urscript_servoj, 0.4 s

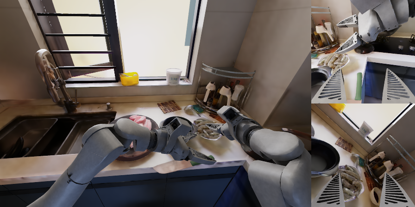R joints -69 -4 -2 -156 -74 -49 63, 516 -283 202, 91 -5 -42, 26 -72 64, 119. L joints 41 25 32 -144 -14 69 -36, 375 -174 154, 24 -85 -47, -96 -27 -1, 118. Base. Camera 46 23 580, 84 -1 -54, 0 -100 1
servoj([-1.2065, -0.0779, -0.0411, -2.7314, -1.2829, -0.8535, 1.0925]) # right
rq_move(3) # right
servoj([0.7082, 0.4282, 0.5507, -2.5161, -0.2395, 1.1977, -0.6285]) # left
rq_move(3) # left
set_base([0.000, 0.000, 0.0000])

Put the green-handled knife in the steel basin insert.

set_base([0.018, 0.004, -0.0014])
